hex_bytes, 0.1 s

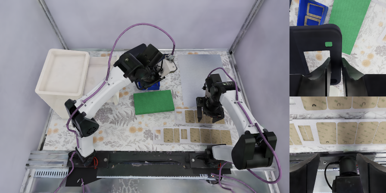R 293 830 353, 0 100 7, 100 0 -7, 67. L 17 681 471, 39 84 38, 38 23 -90, 18. Camera 951, -1 86 51, 100 1 0

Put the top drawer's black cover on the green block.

8008008008008008003ED84385589B81F7FB742FFF
